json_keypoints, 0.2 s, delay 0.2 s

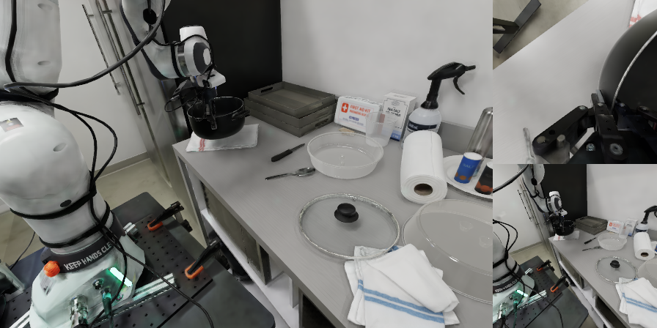R 518 278 157, 2 1 -100, 68 73 3, 4. Camera 35 -474 540, 53 65 -55, 72 -69 -12
{"arm": {"points": [515.2, 276.1, 277.2, 510.1, 269.1, 156.9, 526.3, 286.4, 157.5]}}

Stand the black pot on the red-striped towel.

{"arm": {"points": [562.7, 329.9, 230.6, 555.8, 322.5, 110.6, 569.6, 337.0, 110.6]}}
